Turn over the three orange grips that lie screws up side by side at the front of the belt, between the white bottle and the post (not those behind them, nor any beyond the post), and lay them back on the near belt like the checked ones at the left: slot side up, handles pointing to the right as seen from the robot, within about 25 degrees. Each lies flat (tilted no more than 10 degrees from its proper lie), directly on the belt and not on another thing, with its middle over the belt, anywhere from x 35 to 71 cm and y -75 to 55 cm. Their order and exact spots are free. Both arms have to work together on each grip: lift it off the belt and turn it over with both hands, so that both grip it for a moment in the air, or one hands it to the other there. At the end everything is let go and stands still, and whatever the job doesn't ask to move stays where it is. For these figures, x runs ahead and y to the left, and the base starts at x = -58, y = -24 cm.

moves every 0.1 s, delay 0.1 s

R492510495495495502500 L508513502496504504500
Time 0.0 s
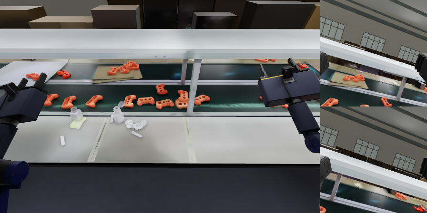C540 R602560381498464593594468490082e627648254 L394565362502465594595470488082e400654235 E500539

R485517490490490504500 L515528505493507508500
R476528485485483505500 L523543507489511512500
R469537481481479507500 L528554508486514516500
R467540478479478508500 L530557508485514517500
R466540477479478508500 L530557508485514517500
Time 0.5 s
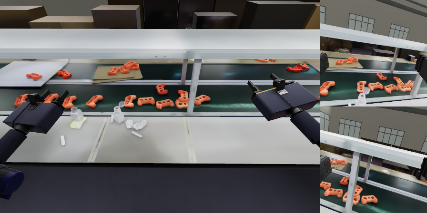C540 R590575374473488596595481524082e644641248 L407584365526486596595485472081e375651231 E500539

R466541476479479509500 L529557508485515517500
R467541475478480511500 L529556508485515517500
R468540473478483512500 L528554509485514517500
R469539471477485513500e509492492 L528553509486514516500
R469538469477487515500 L529553510486515516500
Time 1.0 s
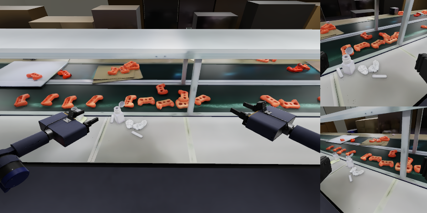C540 R572599361440516578580519557082e662629242 L425617368551527582585502447081e346636243 E500539

R470537468477489516500 L529553510486515516500
R471536466477491516500 L529551510486515516500
R472536465476493517500 L530550511486515516500
R473535464475495518500 L531549512486514515500
R474534463475497518500 L532550511486514515500
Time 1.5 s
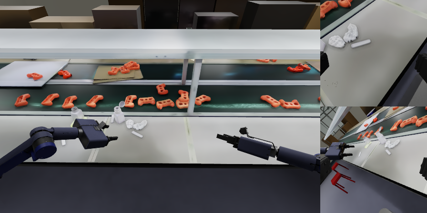C540 R556620342421525556556567549082e659632233 L442649372556565551563507422081e345623271 E500539

R475533461475500518500 L532549511486514515500
R476533460474502518500 L531547511487513514500
R477531461474503517500 L525534509492509509500
R479529462475503516500 L518523508495505505500
R484521472482503512500 L511515506498502502500
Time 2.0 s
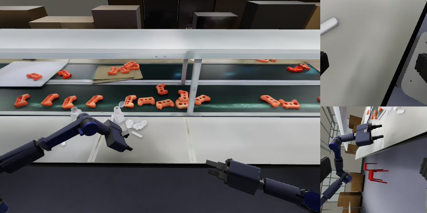C540 R542639321414522546528596506082e650638215 L457674375547586522542500409081e364618294 E500539

R489514482488502508500 L506506504
R495505491494501504500 L502503503
L500500503
R501498501 L500499503
R501498501 L500499503
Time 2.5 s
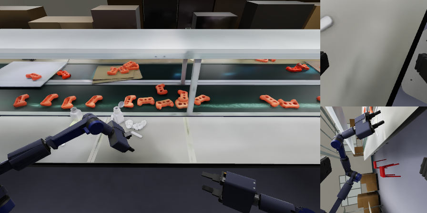C540 R538645313413521544518598488082e645638206 L458677376546587520541500409081e368618296 E500539

R500497501 L499498503
R500498501 L500499502
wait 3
B505499500
B510498499
B515497499
B519496498
B521496498
B521496498
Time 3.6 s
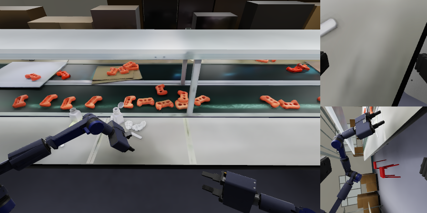C540 R542643315413521544518598489082e650636207 L462676378546587521542500409081e373616296 E500539

B521496498
B521495498
B521495498
B521495497
B521495497
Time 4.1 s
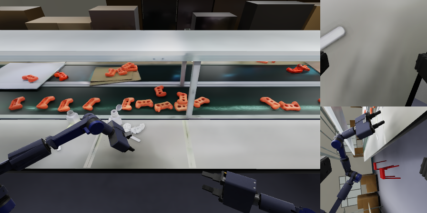C541 R543647319413521544518598489082e650640211 L463680382546587521541500409081e373620301 E500539

B521495497
B521495497
B521496498
B521496498
B521496497
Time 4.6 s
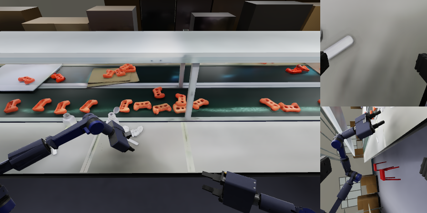C540 R542643313413521545517598489082e648636205 L463675378546587520540500409081e372616297 E500539

B521495497
B521495497
B521495497
B521495498
B521495498
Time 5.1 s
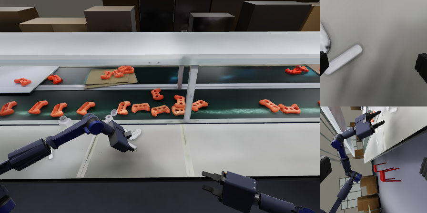C540 R542645314413521545517598489082e648639205 L462678378546587520540500409081e372618298 E500539

B521496497
B521496497
B521496497
B521495497
B521495498
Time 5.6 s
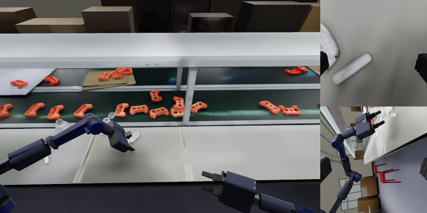C540 R540645316413521545518598489082e647638209 L460677380546587521541500409081e370618299 E500539

B521495498
B521495498
B521496497
B521496497
B521496497
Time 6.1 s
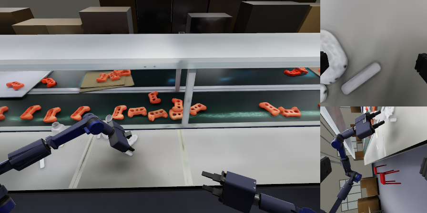C540 R538641315413521544518598489082e645634208 L458674379546587521541500409081e368614298 E500539

B521495497
B521495498
B521495498
B521495497
B521496497
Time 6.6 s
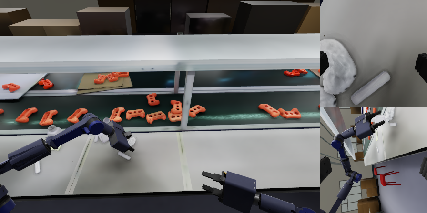C540 R539643315413521544518598489082e646637207 L459676378546587521541500409081e369616297 E500539

B521496497
B521496497
B521495498
B522495498
B522495497
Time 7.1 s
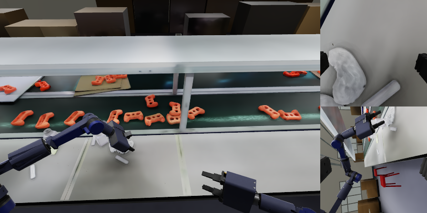C540 R537642315413521545518598489082e644635207 L458674379546587520541500409081e367615298 E500539

B522496497
B521496497
B521496497
B521495498
B521495498
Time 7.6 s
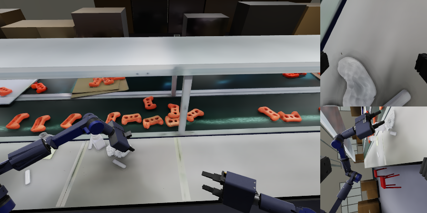C540 R543642315413521545518598489082e649635206 L463675378546587520541500409081e373615298 E500539

B521495498
B521495497
B521496497
B521496497
B521496497
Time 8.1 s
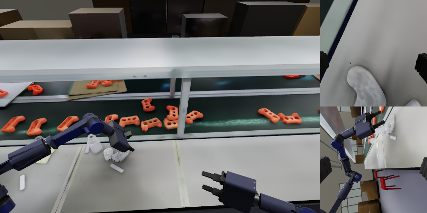C540 R540643317413521544518598489082e647636210 L461675381546587521541500409081e371616299 E500539

B521496498
B521495498
B521495497
B521495497
B521496497
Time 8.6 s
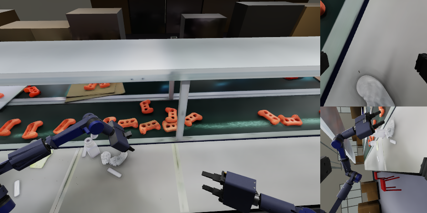C541 R539643315413521546517598489082e645637206 L460676379546587520540500408081e369617299 E500539

B521496497
B521496497
B521495498
B521495498
B521495498
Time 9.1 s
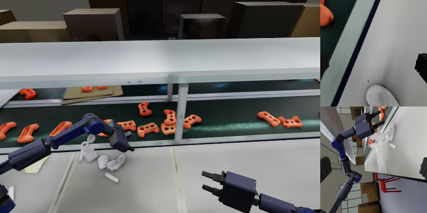C541 R536644313413521546517598489082e641638204 L456677377546587520540500408081e366617297 E500539

B521496497
B521496497
B521496497
B521496497
B521495497
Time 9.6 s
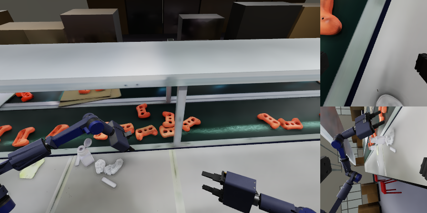C540 R538641317413521545517598489082e644634208 L459673381546587520540500409081e368614301 E500539

B521495497
B522495498
B522496498
B522496498
B521496497
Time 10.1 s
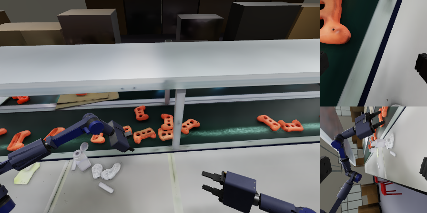C540 R537641314414521546517598488082e642634204 L458673379546587520540500408081e367614299 E500539

B521496497
B521495497
B521495497
B521495497
B521496498
